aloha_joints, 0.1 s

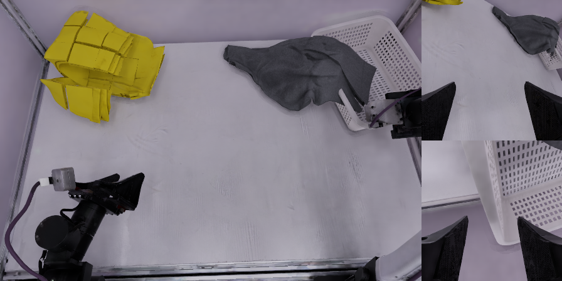R joints -23 111 91 -55 -9 -116, 407 -483 115, 29 4 -95, 95 7 30, 63. L joints -1 26 7 11 18 -35, 255 230 166, 94 -33 -12, -19 -77 61, 88. Camera 35 32 856, 40 0 -92, -3 -100 -1
[-0.017, 0.449, 0.121, 0.189, 0.322, -0.604, 1.00, -0.398, 1.936, 1.583, -0.958, -0.149, -2.021, 0.72]

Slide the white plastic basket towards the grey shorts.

[-0.017, 0.449, 0.121, 0.189, 0.322, -0.604, 1.00, -0.382, 2.000, 1.523, -0.814, -0.146, -2.005, 0.73]
